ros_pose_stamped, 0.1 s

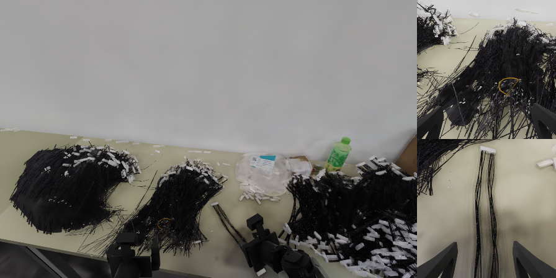R 480 -68 64, 65 39 -65, 52 -86 0, 55. L 451 259 124, 95 2 -32, 2 -100 -2, 87. Base. Camera 153 59 729, 79 0 -61, 1 -100 0
right_pose: {position: {x: 0.4800, y: -0.0677, z: 0.0636}, orientation: {x: -0.875, y: -0.244, z: -0.402, w: 0.111}}
right_gripper: {position: 0.0550}
left_pose: {position: {x: 0.4507, y: 0.2588, z: 0.1237}, orientation: {x: -0.813, y: -0.003, z: -0.582, w: 0.012}}
left_gripper: {position: 0.0867}
base: {forward: 0.0000, left: 0.0000, turn_left: 0.000}

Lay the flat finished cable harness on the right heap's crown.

right_pose: {position: {x: 0.4943, y: -0.0592, z: 0.0493}, orientation: {x: -0.873, y: -0.244, z: -0.407, w: 0.111}}
right_gripper: {position: 0.0547}
left_pose: {position: {x: 0.4507, y: 0.2585, z: 0.1237}, orientation: {x: -0.813, y: -0.003, z: -0.582, w: 0.011}}
base: {forward: -0.0001, left: 0.0000, turn_left: 0.000}
